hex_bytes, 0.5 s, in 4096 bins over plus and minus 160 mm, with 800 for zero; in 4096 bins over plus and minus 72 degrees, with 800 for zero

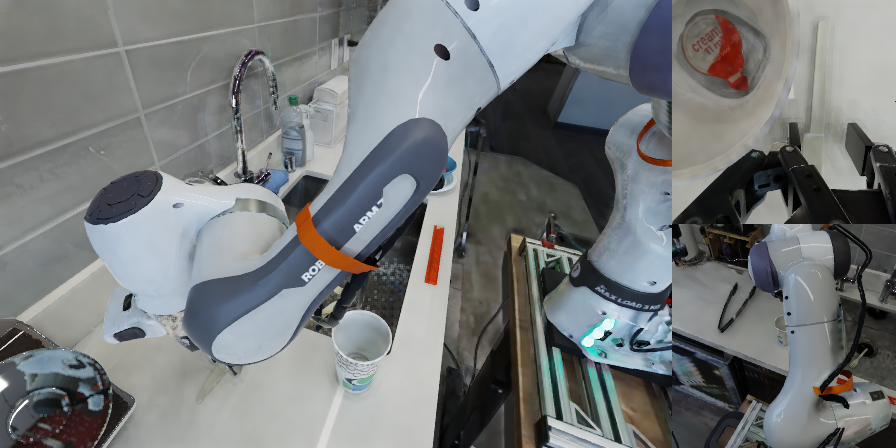R -147 500 282, 8 99 13, 88 -1 -48, 40. Camera 692, 4 61 79, 100 -6 0

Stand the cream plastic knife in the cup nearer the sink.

7ED80087C8008008008D1
